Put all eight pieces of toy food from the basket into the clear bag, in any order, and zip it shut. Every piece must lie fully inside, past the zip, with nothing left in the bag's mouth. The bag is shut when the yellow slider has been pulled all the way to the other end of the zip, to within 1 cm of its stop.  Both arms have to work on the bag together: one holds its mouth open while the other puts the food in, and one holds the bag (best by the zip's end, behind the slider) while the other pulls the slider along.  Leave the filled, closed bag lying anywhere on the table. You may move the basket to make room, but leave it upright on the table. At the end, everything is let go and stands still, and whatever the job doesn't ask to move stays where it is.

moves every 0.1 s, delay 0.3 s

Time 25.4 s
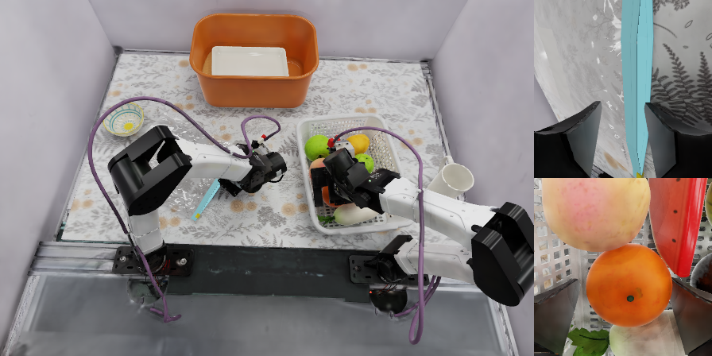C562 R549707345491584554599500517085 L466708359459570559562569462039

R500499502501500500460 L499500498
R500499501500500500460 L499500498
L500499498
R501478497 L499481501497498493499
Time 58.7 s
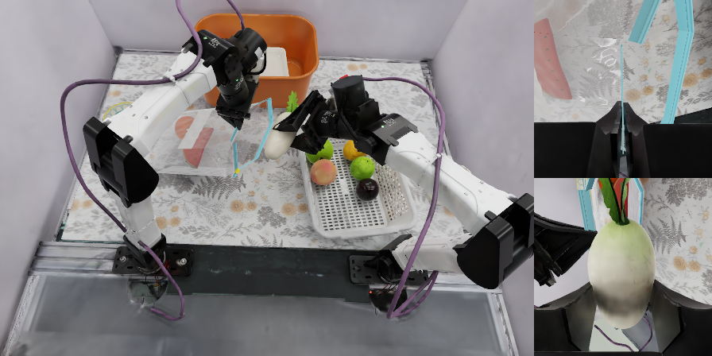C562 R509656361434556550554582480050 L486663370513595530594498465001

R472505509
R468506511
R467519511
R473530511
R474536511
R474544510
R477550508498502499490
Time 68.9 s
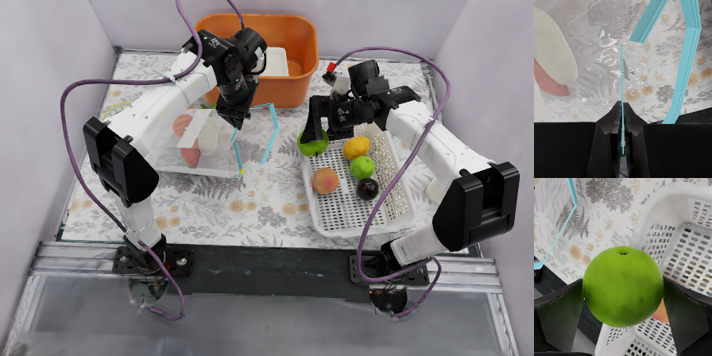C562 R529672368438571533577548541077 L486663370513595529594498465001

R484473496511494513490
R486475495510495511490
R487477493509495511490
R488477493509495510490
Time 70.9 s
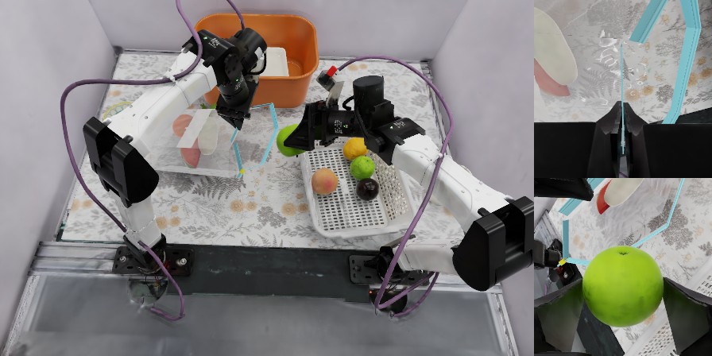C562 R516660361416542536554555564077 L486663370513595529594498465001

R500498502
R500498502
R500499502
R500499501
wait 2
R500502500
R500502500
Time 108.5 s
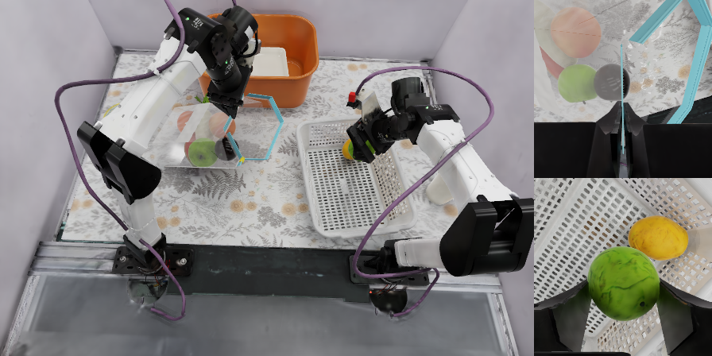C562 R563680366459582540570500572062 L483652370516594531593496463001

R455467492496501522490 L498500500
R452463494498501522490 L497498499
R451460496499501523490 L497498498
R455460497500501522490 L498498498
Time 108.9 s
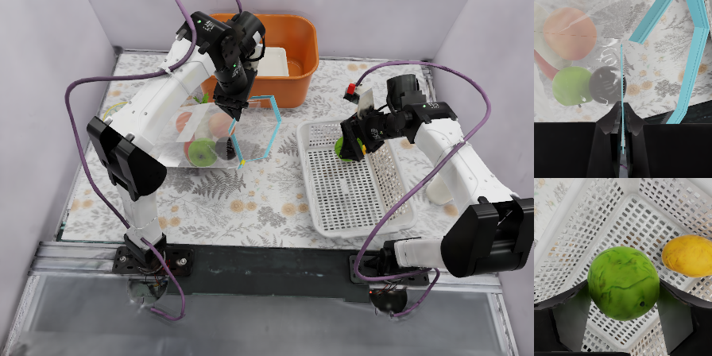C562 R552676363445576535570518569062 L485655371513595529594498465001

R454459497500501523490 L498498498
R456460496500502523490 L498498498
R457461495499501522490 L498498498
R468469495500500518490 L498498498
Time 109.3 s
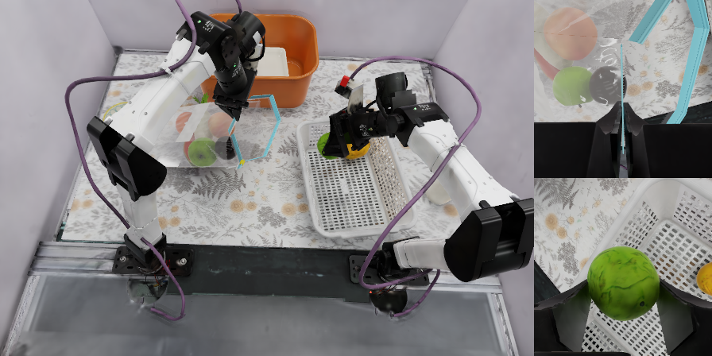C562 R540670362434567534567532567062 L485655371513595530594498465001

R473475495499500515490 L498498498
R477480495499500513490 L498498498
R477480493499499512490 L498498498
R479480493500499512490 L498498498
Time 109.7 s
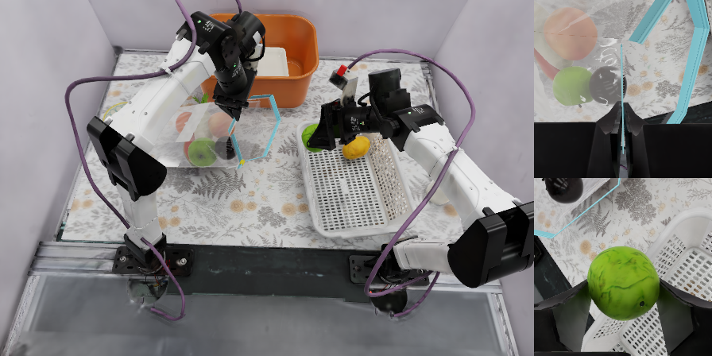C562 R529663363425556536563542565062 L485655371513595530594498465001

R482481494500499511490 L499498498
R484482494501499510490 L499498498
R485483495501498509490 L499498499
R486483494501498508490 L500498500
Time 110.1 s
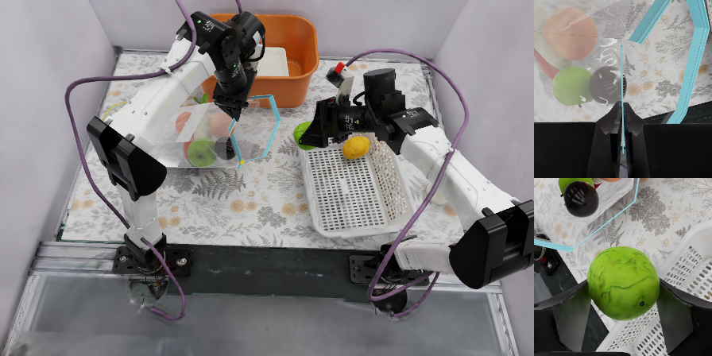C562 R524660362421550536560549563062 L485655371513595529594498465001

R486483494501498508490 L500498500
R489485494501498507490 L501498500
R491488494501498505490
R494489494502498504490
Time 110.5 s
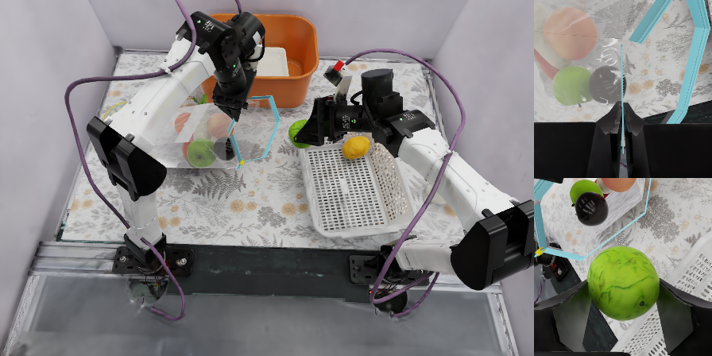C562 R521658362419546537558552562062 L485655371512595529594498465001

R495490494502498504490
R496490495502498503490
R496490495502498503490
R496490495502497503490
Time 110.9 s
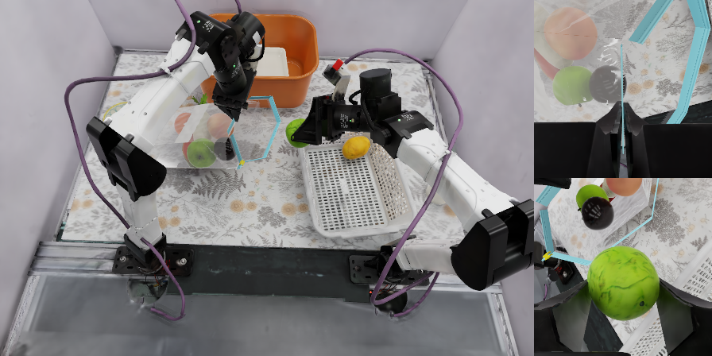C562 R519657362418544537557554562062 L484655371512595529594498465001

R497492497502498502490
R498495498
R499498500
hold
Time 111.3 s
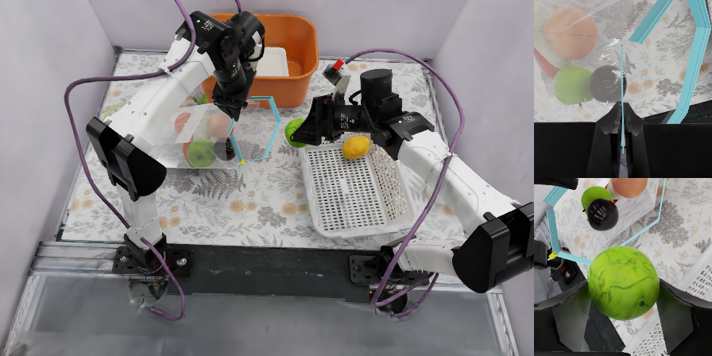C562 R518656361417542536555554563062 L484655371513595529594498465001

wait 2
R486499505
R471499508
R465499511
R461498518
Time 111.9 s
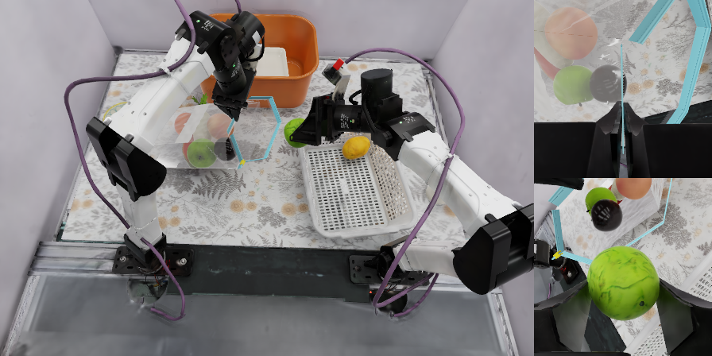C562 R518655361416541536554554564062 L484655371513595529594498465001

R461496523502505500490
R464493523502505500490
R466502524502505501490
R470511525502505500490
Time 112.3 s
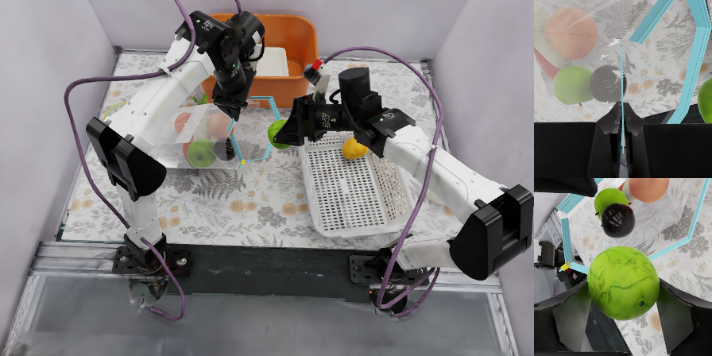C562 R507656361415542532552555565062 L484655371513595529594498465001

R475521529502505500490
R477524531502504500490
R479520534503504501490
R478515536504504501490
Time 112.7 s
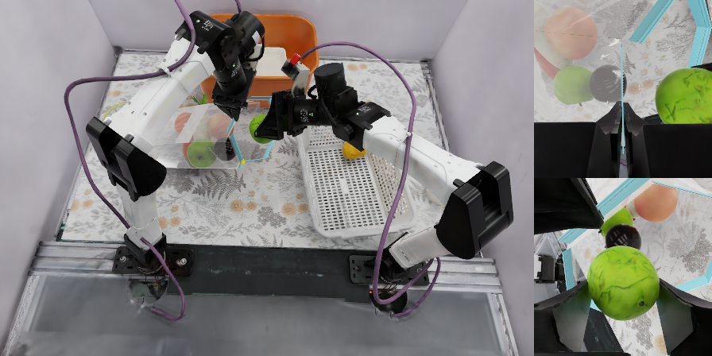C562 R496658365415542532552555565062 L484655371513595529594498465001

R483505528505503502490
R489498520504503502490
R495495512504503501514
R496494510503503501514
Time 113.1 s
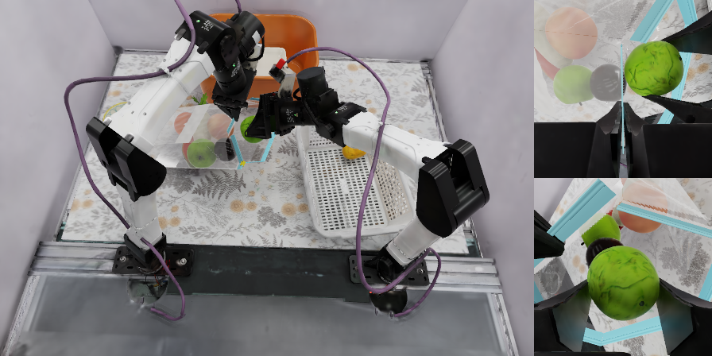C562 R491668373416544532554556563062 L484655371513595529594498465001

R497495509503502501513
R497495508502502500500
R498497507
R499501505
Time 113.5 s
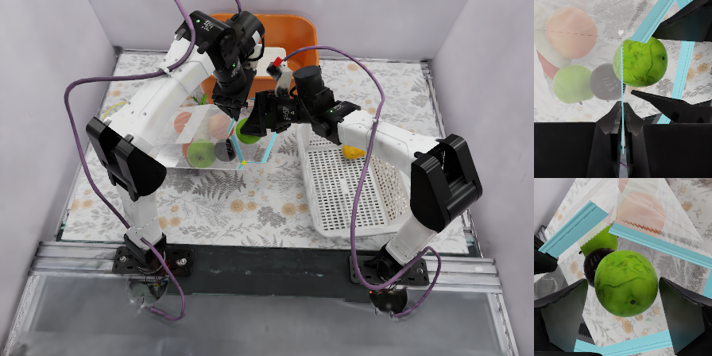C562 R489668375416542534553555564074 L484655371513595529594498465001

R501505502
R511497493
R520486485
R527478480
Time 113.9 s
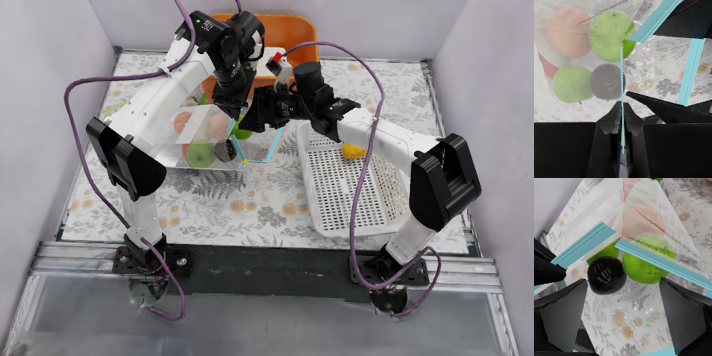C562 R488665377416541536553554565075 L485655371513595529594498465001

R535470475
R539471472
R538481474498500498500
R540495475495503495500 L499500500
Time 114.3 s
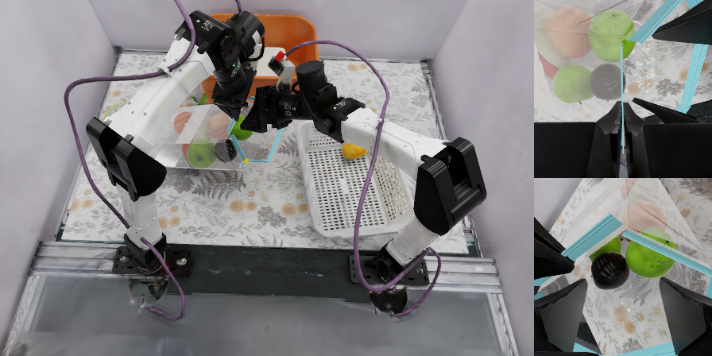C562 R491661374416540536554554565075 L485655371513595529594498465001

R541504477493505493500 L498500501
R543518485491511489500
R544525493490516487500
R543533498489520486500
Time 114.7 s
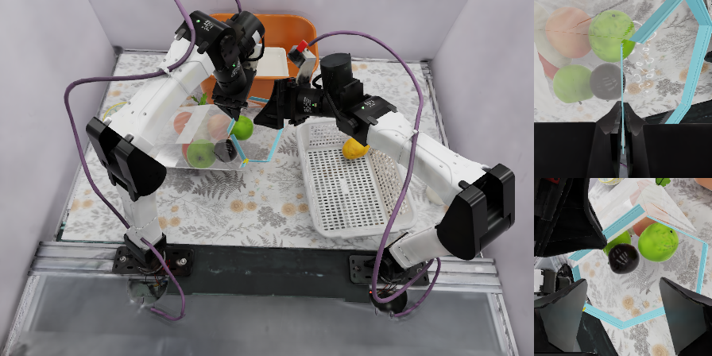C562 R499650369416538539554553565075 L485655371513595529594498465001

R544538501488522485500
R546539502488524485506
R546536503489525486506
R547534503489525486506
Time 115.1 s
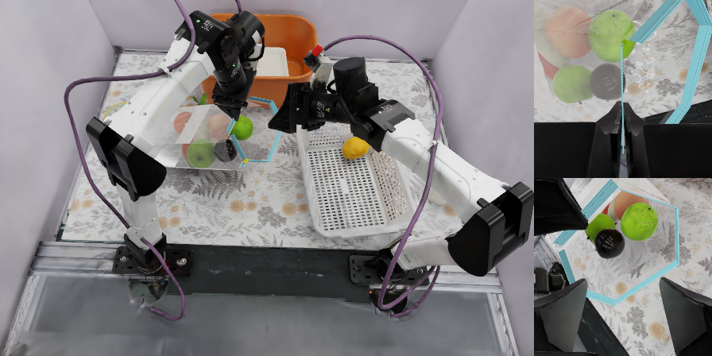C562 R509652367425547547566551555075 L485655371513595529594498465001

R547533502489526486500
R547533502489526486500
R548534501489526486500
R549534500489526486500
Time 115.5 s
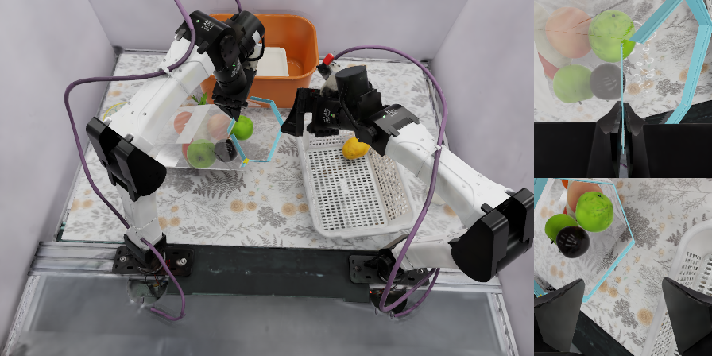C562 R519660369442559557581547535081 L485655371513595529594498465001

R550534500489526486500
R549534500489526485500
R549536499489526485500
R549538499488526484500
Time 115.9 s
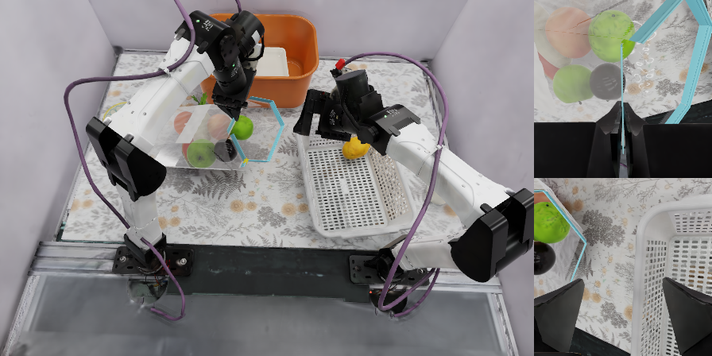C562 R529666372462568563591539512081 L484655371513595529594498465001

R550538499488527484500
R551537498488527484500
R550534497488527484500
R548530497489525485500
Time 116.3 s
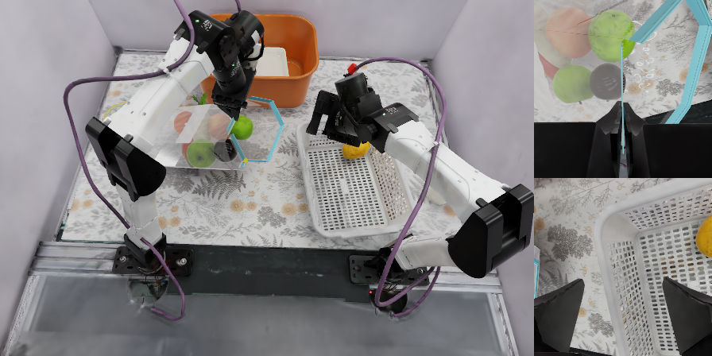C562 R539672374484575564595530489081 L484655371513595529594498465001

R544525496491523487500
R539518496493520488500
R530509496495514491500
R526507496496512492500
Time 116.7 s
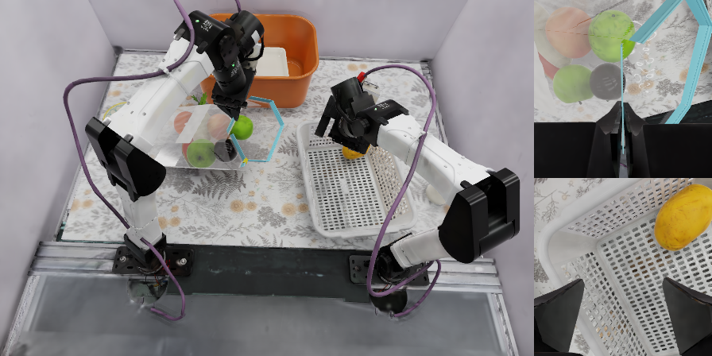C562 R550682375507581558593516466081 L484655371513595529594498465001

R525507495496511493500
R525507495495511492500
R524508494495510492500
R523508495495510492500
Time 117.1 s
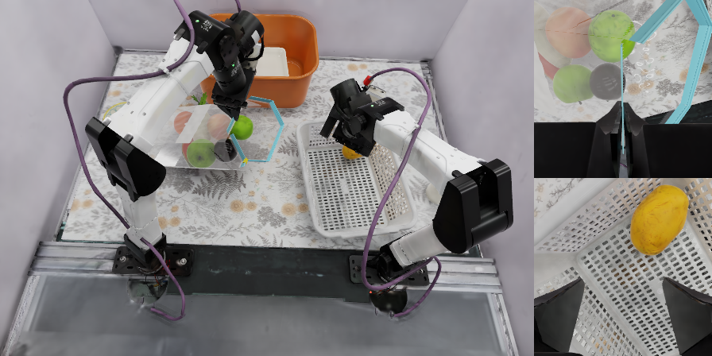C562 R555685375518583554589510455081 L484655371513595529594498465001

R523507494495510493500
R524507494495510493500
R521505493496508494500
R519503492496506494500
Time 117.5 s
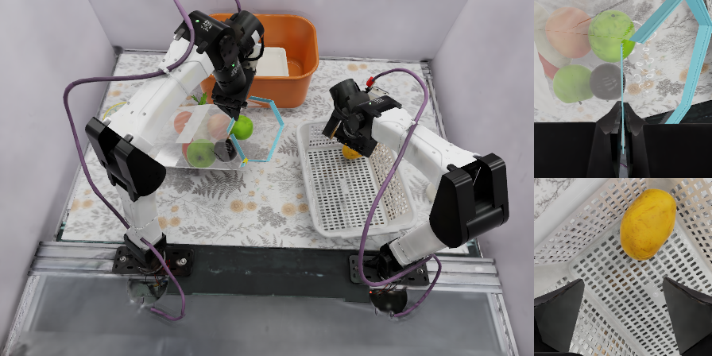C562 R558687376524583551586506449081 L484655371513595529594498465001

R516502491496504495500
R515502491496504495500
R515502492496504495500
R515502492496504495500
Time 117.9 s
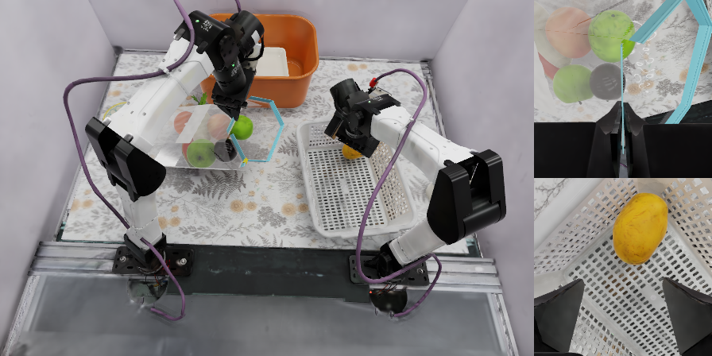C562 R560688376527583549584505445081 L484655371513595529594498465001

R513501493497503496500
R509501495498502497500
R504500497
R501500498
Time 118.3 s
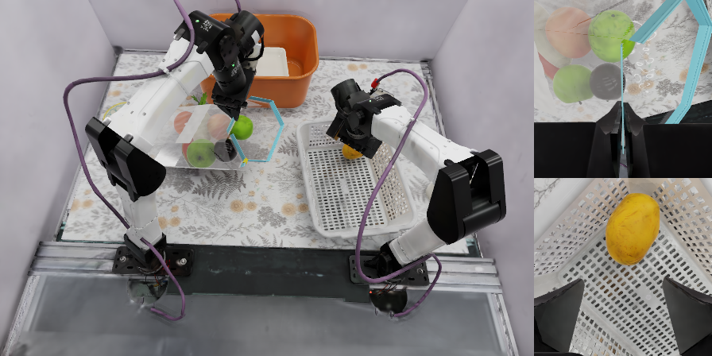C562 R563688375530583547582502443081 L484655371513595529594498465001

hold
hold
hold
R503512508500503500500 L495495501501500499499
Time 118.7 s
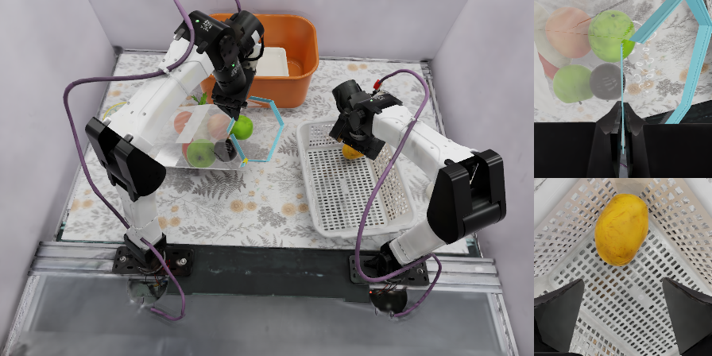C562 R564688374533583545582499442081 L484655371513595529594498465001

R507524516500507500500 L490491503502500499499
R509529519500508500500 L488489503
R509531521501508501500 L484484504504501499499
R508528520503506501500 L482480504504501499499
R508526517503504501500 L480476505505502498499
R509527514 L479474506506502498499
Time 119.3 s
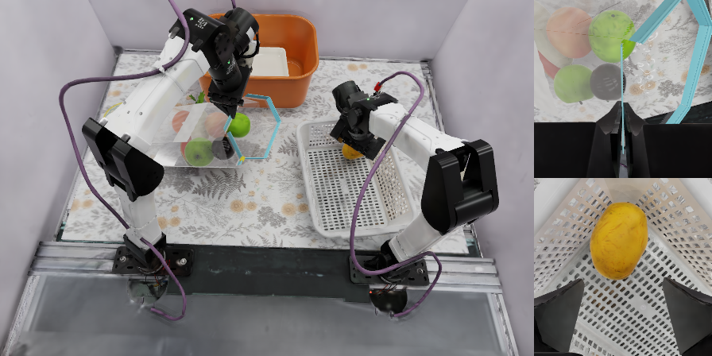C562 R567694377536584541578497438081 L482654372513594530594498466001

R509527511 L486480504505502498499
R508525511 L494486501504503499499
R505520507 L500491500503503499499
R502514504 L502492500503503499499
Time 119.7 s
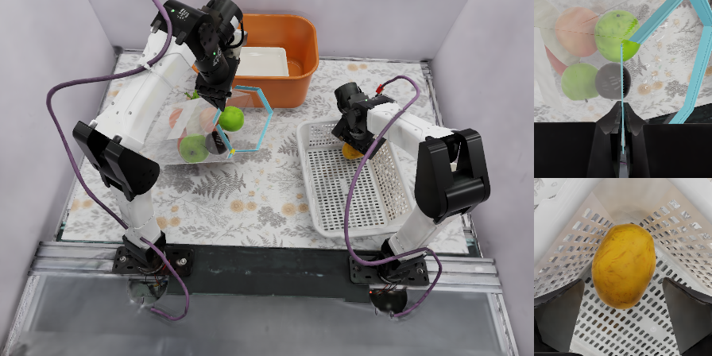C562 R570700382538583541575499433081 L476649374513593533594498467001

R500510501 L503493501503502498499
R500508500 L503492501503502498499
R500508499499498500460 L509499499501502499499
R500508499499498500460 L516505497499501499499
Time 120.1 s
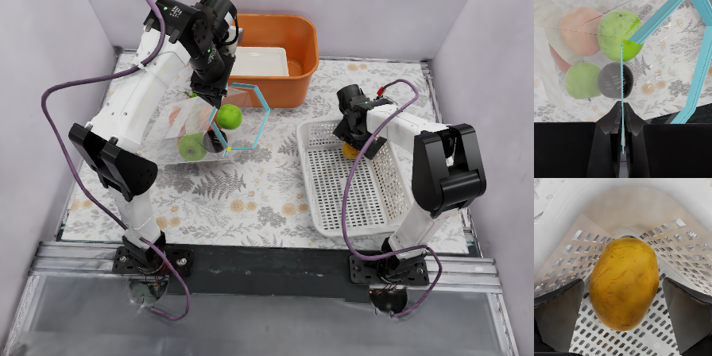C562 R571704384538583541574499433081 L474648374513593534594499466001

R498493496499498500460 L519511496
R497478493499498501460 L521515495497500500499
R496465492499499501460 L520518496496499500499
R493454491500494503460 L521520497496498501499
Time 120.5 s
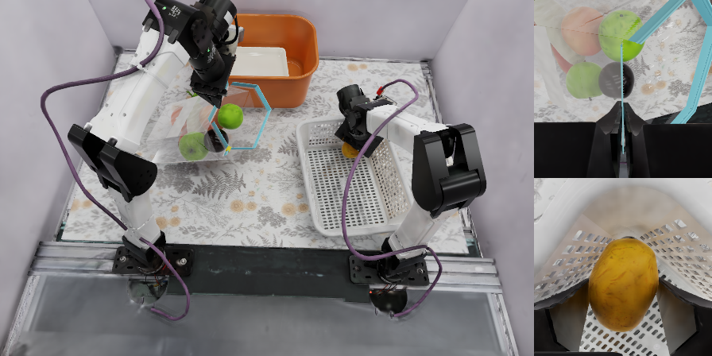C562 R571704385538583542575500433065 L475647374514593535594499465001

R490445495504490506490 L523524496495497501499
R489448496506484509490 L520522498495497501499
R487455496506479511490 L513520501496496501499
R486463496506476512490 L507516504496496502499
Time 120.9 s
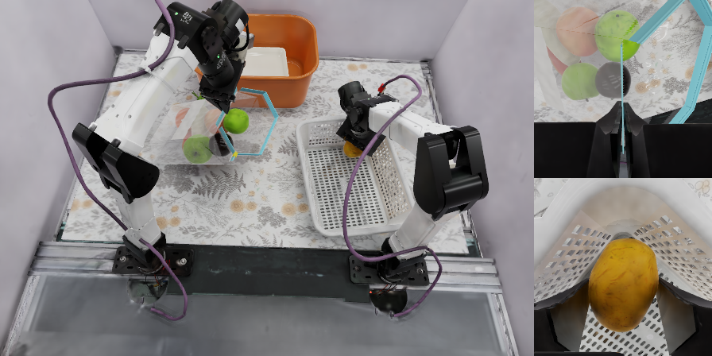C562 R571699383537583541576498435065 L480649371516593533592498462001

R485468496507474513490 L506516505497496502499
R479472494507473513490 L505515504497496502499
R474472494508472514490 L505515504497497502499
R468471493509471514490 L504515503497497502499
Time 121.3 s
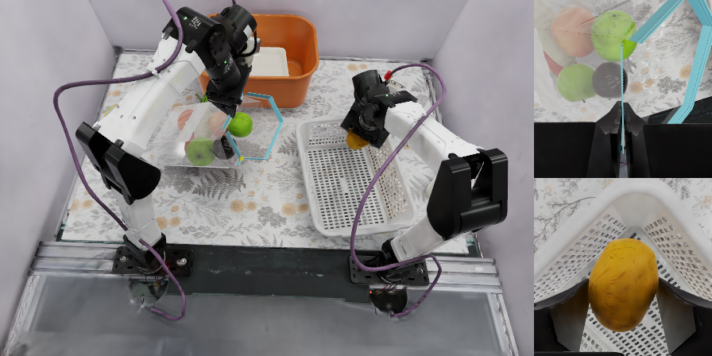C562 R569687383523583551585509448065 L483651370516593532592497462001

R465471491509471514490 L502512502497498503499
R461471487510471514490 L500506501
R458470485510471515490
R455471483510471515490 L498497499
